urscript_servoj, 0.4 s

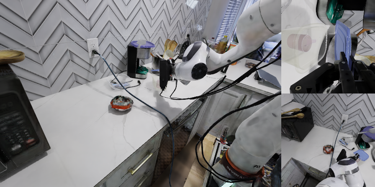R joints -21 -16 -5 -145 -141 159 -123, 511 -249 163, 72 -57 -39, 31 -24 92, 8. Camera 163 511 504, 47 -69 -55, -80 -60 7
servoj([-0.3602, -0.2732, -0.0831, -2.5344, -2.4644, 2.7717, -2.1421])
rq_move(232)

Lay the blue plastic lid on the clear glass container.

servoj([-0.3711, -0.2261, -0.0887, -2.5007, -2.4479, 2.7780, -2.1406])
rq_move(255)
